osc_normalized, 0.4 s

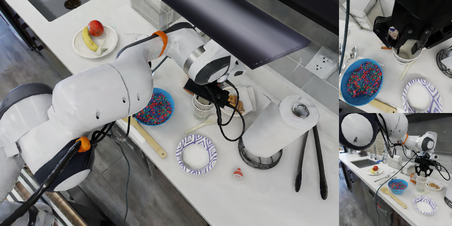R 717 -183 127, -7 4 -100, 18 -98 -5, 47. Camera 302 -369 876, 34 30 -89, 66 -75 0

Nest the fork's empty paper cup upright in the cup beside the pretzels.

[0.005, 0.001, -0.013, 0.000, 0.000, 0.000, -0.09]
